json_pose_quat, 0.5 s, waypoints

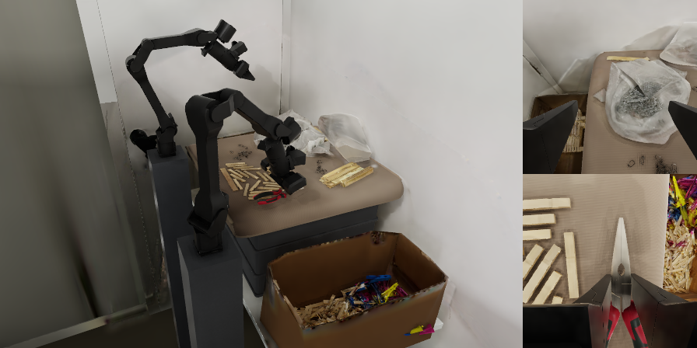R 297 -185 39, 33 2 -94, 7 -100 1, 14. L 354 307 284, 77 0 -64, -1 -100 -1, 86. Camera -164 -1051 632, 34 81 -48, 92 -39 1
{"right": {"position": [0.297, -0.185, 0.039], "rotation": [0.003, -0.985, -0.034, -0.167], "gripper": 0.014}, "left": {"position": [0.354, 0.307, 0.284], "rotation": [0.004, -0.904, 0.006, -0.427], "gripper": 0.086}}

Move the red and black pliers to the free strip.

{"right": {"position": [0.293, -0.192, 0.024], "rotation": [-0.003, -0.986, 0.001, -0.168], "gripper": 0.000}}
